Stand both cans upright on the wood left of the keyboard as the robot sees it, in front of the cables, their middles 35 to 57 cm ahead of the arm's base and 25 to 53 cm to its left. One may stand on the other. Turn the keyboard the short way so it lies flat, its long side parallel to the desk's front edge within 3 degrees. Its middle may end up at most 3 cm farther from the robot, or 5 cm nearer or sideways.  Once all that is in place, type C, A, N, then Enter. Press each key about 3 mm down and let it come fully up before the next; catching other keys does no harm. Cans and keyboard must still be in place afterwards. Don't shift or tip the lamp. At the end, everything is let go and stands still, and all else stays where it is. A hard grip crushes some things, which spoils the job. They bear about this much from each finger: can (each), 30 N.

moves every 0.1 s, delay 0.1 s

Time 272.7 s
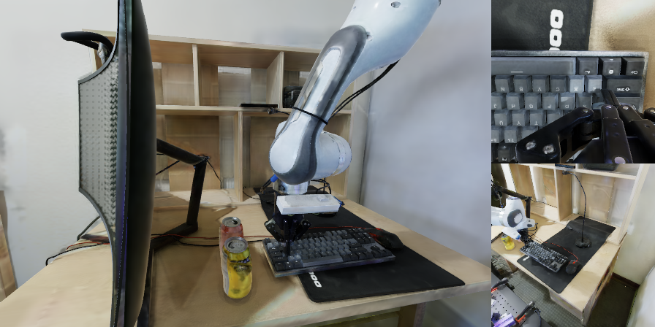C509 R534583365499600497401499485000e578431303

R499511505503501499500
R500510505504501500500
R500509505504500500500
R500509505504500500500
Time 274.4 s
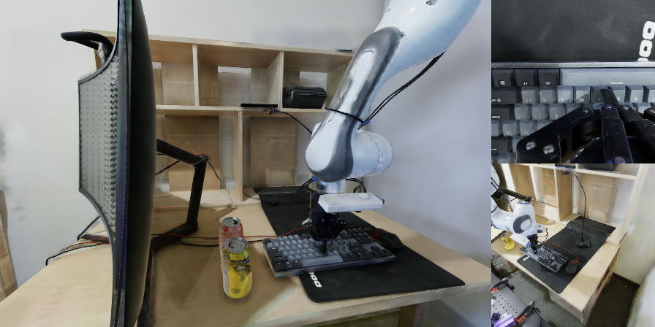C509 R560582366501600497401500487000e587427301

R502510499503499501500
R502510500503499501500
R502510500503499501500
R502509500503499500500
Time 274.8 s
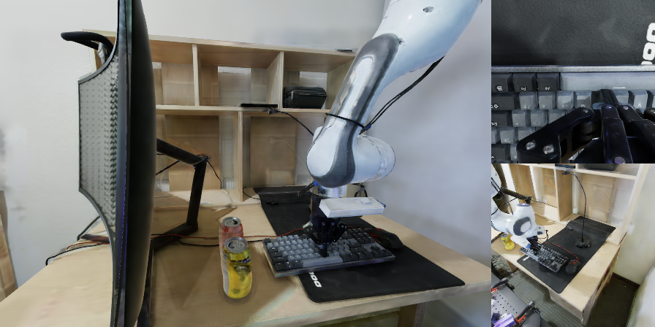C509 R560584366500600497401500487000e587428303

R502509500503499500500
R508494502503499500500
R513479504503499500500
R527477509503499500500
R539476512
R548479512
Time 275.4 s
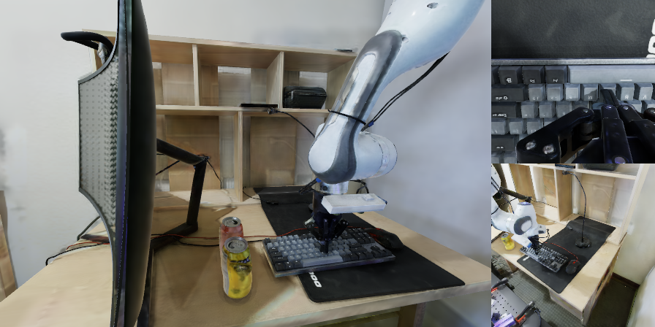C509 R563582369500600499401500487000e589427302

R540484506
R540491505
R539496505
R543500507
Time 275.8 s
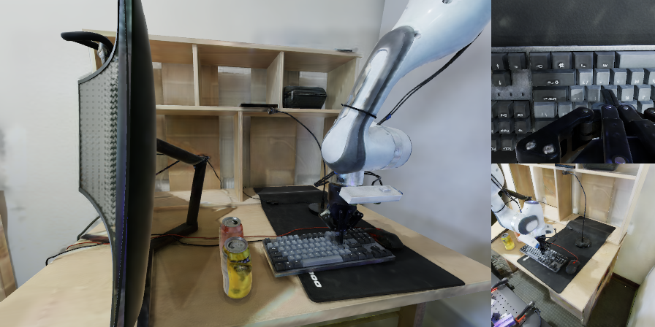C509 R576579373500600499401500487000e593426300

R536500505
R528507504
R521514504
R512517503
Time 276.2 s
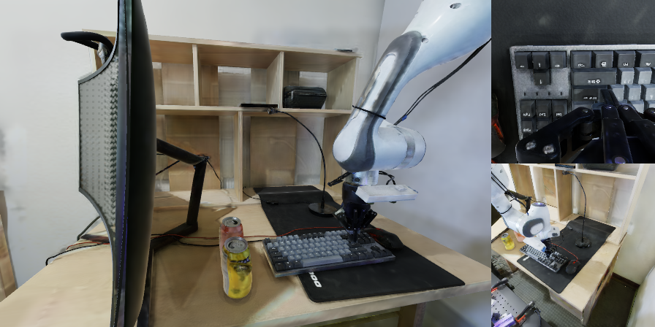C509 R586579375500600499401500487000e596426301

R507517504
R504515505
R502512506503498500500
R502510506503499500500
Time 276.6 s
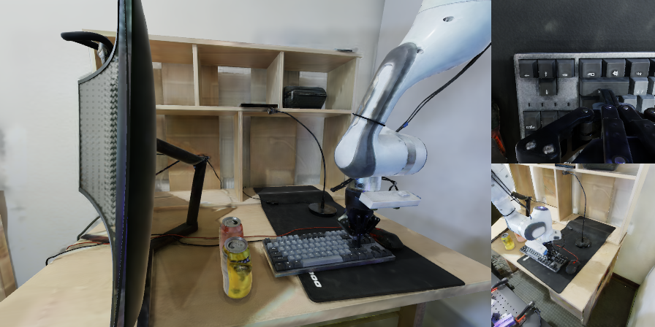C509 R588583374500600497401500487000e596428304

R502510506503499500500
R502509506503499500500
R502509506503499500500
R502485506503499500500
R502461506503499500500
